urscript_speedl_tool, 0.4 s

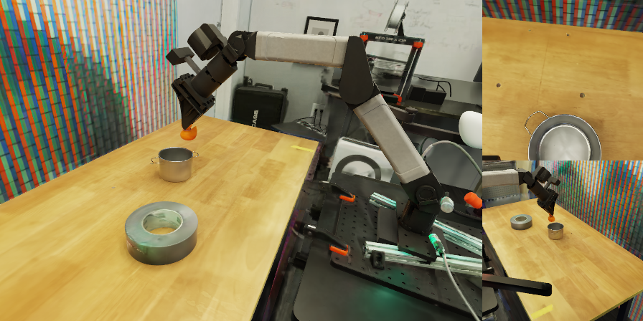R -111 260 710, -65 75 16, 24 0 97, 28. Camera 425, 5 44 89, 99 -11 0

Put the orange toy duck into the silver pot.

speedl(in_tool([-0.021, 0.005, 0.133, -0.01, 0.07, -0.01]), a=5)
rq_move(255)
